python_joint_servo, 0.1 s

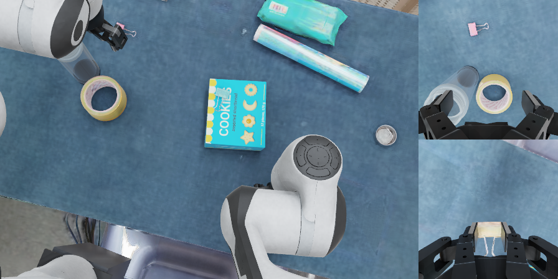R joints 2 -8 18 -154 4 142 122, 366 -124 128, -7 -3 -100, -48 87 1, 29. L joints 23 1 -13 -128 3 130 -31, 519 350 219, 1 3 -100, -10 -99 -4, 85. Camera 243 -6 1086, 18 7 -98, 36 -93 0
right.servo_j([0.027, -0.144, 0.310, -2.693, 0.069, 2.475, 2.135])
right.gripper.move(0.029)
left.servo_j([0.394, 0.016, -0.223, -2.241, 0.046, 2.274, -0.541])
left.gripper.move(0.085)

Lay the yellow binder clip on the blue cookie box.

right.servo_j([0.028, -0.021, 0.328, -2.553, 0.023, 2.429, 2.197])
right.gripper.move(0.000)
left.servo_j([0.427, -0.025, -0.187, -2.257, -0.001, 2.233, -0.400])
